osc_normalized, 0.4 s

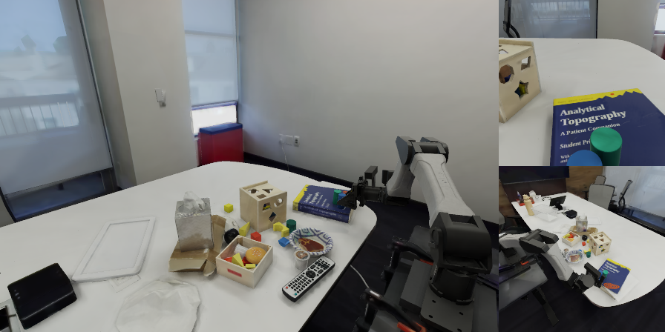R 369 -427 82, 99 7 -14, 7 -100 -3, 68. Camera 42 539 602, 61 -71 -36, -76 -65 -2

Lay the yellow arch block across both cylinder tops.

[0.004, 0.066, 0.441, 0.025, 0.013, -0.062, -0.82]
